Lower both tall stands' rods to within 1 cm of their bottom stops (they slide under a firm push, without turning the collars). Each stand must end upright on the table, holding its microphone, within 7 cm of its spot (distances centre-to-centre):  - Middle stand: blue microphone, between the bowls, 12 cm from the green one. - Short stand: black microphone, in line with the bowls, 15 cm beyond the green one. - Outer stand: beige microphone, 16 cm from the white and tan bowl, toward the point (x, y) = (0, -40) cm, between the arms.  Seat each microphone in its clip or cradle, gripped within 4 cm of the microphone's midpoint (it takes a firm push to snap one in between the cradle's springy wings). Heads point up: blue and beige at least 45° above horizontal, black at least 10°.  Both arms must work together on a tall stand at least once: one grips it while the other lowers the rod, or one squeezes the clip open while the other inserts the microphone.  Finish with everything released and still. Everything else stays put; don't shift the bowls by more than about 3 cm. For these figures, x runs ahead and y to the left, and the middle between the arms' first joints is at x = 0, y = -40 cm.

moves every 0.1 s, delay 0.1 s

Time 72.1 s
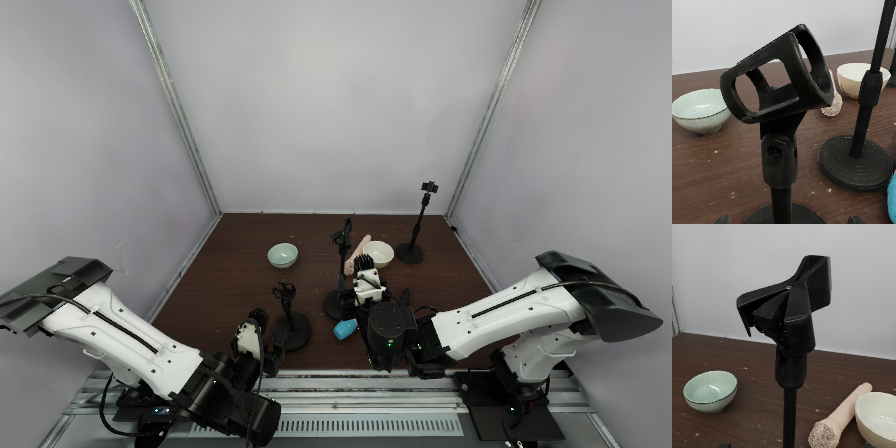C538 R510602338475500597597498525060 L468629322534514593594501466055

L500503499
L500502499
L500502499
L501502499
L501502499
R499500515500504499500 L508502504498502500500
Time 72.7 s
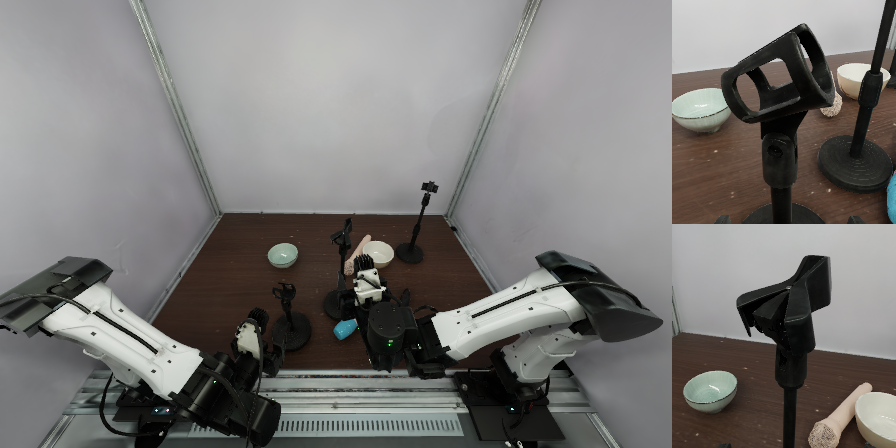C538 R510602338475500597597498525060 L468629322534514593594500466055

R498500530500509498500 L515502509497503499500
R497500531500509498500 L515501509497503499500
R495504538500511496500 L518495512497504497500
R494507539500511495500 L519494513498505497500
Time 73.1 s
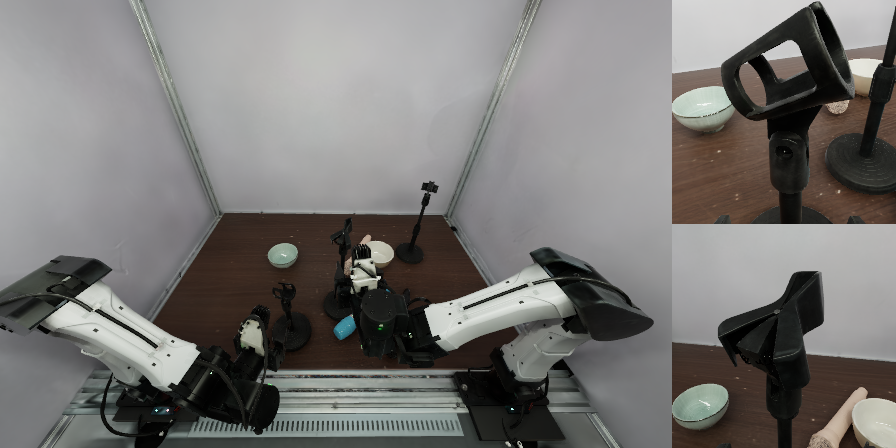C538 R510600344482500598598500518060 L468632325533515593594502466055

R494506532500509495500 L513496512498504498500
R493505531500508497500 L515496513498504498500
R492503525500507498500 L518497513498505498500
R492502518500505498500 L512501519499503499500
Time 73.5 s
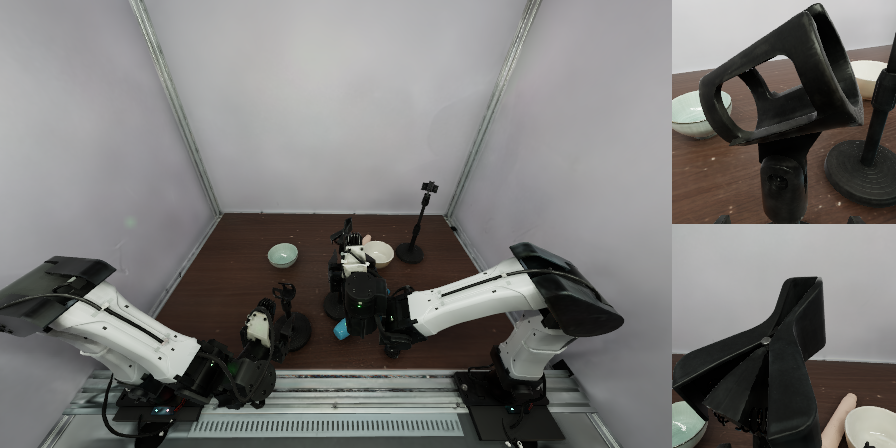C538 R508600353491500600600500509060 L469632330533515593594501466055

R495504513500503497500 L508503522500501500500
R500506508500502496500 L508500513
R501506505500501496500 L510496505500504498500
R501506505500501496460 L510496499499505498500
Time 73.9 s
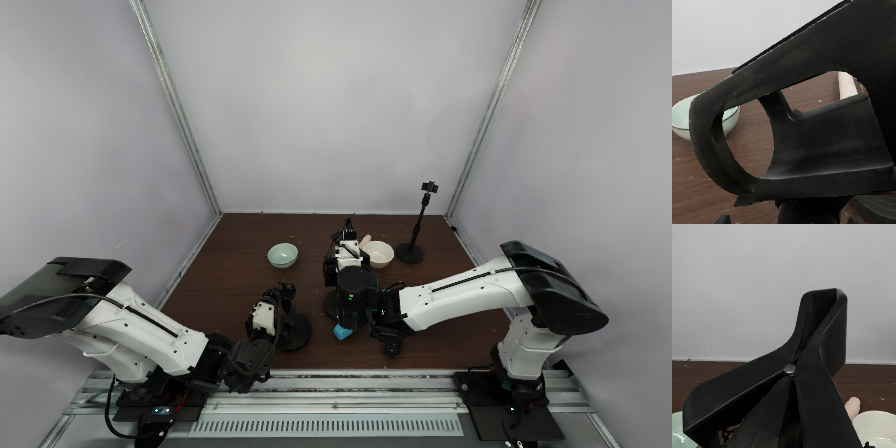C538 R506600355493499600600501507060 L469633336530515594595503469055

R501506505500501496460 L509498499499504499500
R501506505500501497460 L508499499499504500500
R501505504500502497475 L507499499499504500500
R501505503500501498475 L506499499499503500500
